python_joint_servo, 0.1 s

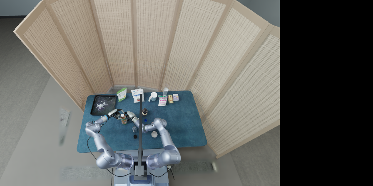R joints 91 -104 12 -73 -12 48 6, 419 165 116, -32 85 -43, 93 36 0, 52, tips -20 92 114, -43 139 132, -35 75 73, -49 70 65, -64 71 56. L joints -58 -87 44 -43 76 86 -110, 419 174 204, -34 -94 0, 94 -34 -1, 55, tips 11 88 124, 30 138 143, 37 66 97, 46 70 74, 63 69 66. Camera -108 -5 1397, 56 0 -83, -1 -100 -1
right.servo_j([1.580, -1.811, 0.205, -1.272, -0.215, 0.844, 0.107])
right.gripper.move(0.052)
right.move_thumb(-0.020, 0.092, 0.114)
right.move_index(-0.043, 0.139, 0.132)
right.move_middle(-0.035, 0.075, 0.073)
right.move_ring(-0.049, 0.070, 0.065)
right.move_little(-0.064, 0.071, 0.056)
left.servo_j([-1.015, -1.520, 0.760, -0.754, 1.328, 1.493, -1.917])
left.gripper.move(0.055)
left.move_thumb(0.011, 0.088, 0.124)
left.move_index(0.030, 0.138, 0.143)
left.move_middle(0.037, 0.066, 0.097)
left.move_ring(0.046, 0.070, 0.074)
left.move_little(0.063, 0.069, 0.066)

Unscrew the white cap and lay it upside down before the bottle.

right.gripper.move(0.003)
left.servo_j([-1.030, -1.512, 0.757, -0.790, 1.323, 1.491, -1.895])
left.gripper.move(0.050)
